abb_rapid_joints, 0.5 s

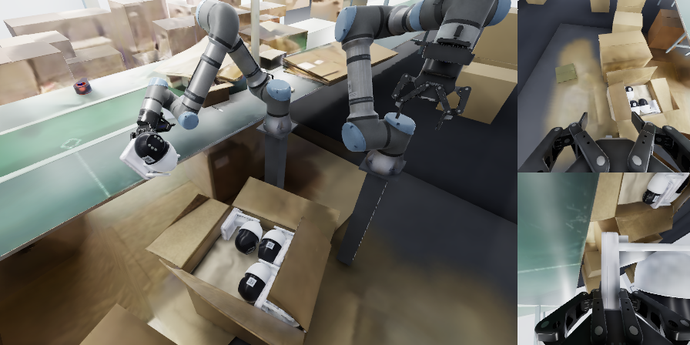R joints -113 -124 -110 12 129 -187, 650 -507 139, 77 36 -52, -21 92 33, 25. L joints -45 -53 -111 -85 71 41, 373 335 417, 47 0 -88, 1 -100 1, 88. Camera 1049 344 756, -61 -43 -66, -57 82 0
T_ROB_R: MoveAbsJ [-112.7,-124.3,-110.1,12.3,128.9,-187.2], vmax, fine, tool0;
T_ROB_R: g_MoveTo 25.2;
T_ROB_L: MoveAbsJ [-45.2,-53.2,-111.2,-85.1,70.9,40.6], vmax, fine, tool0;
T_ROB_L: g_MoveTo 87.6;

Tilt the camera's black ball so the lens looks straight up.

T_ROB_R: MoveAbsJ [-129.3,-140.7,-98.0,33.7,135.0,-206.4], vmax, fine, tool0;
T_ROB_R: g_MoveTo 0.0;
